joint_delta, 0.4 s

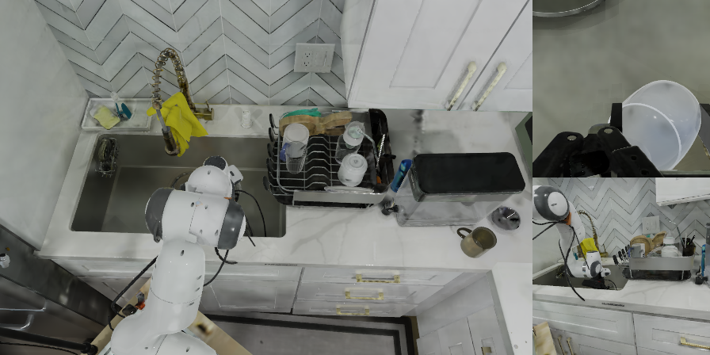R joints 15 38 13 -121 -17 165 13, 505 299 -190, 7 10 -99, -46 89 6, 55. Camera 54 -250 1178, 41 30 -86, 60 -80 0

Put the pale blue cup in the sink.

R501500500502500494500467
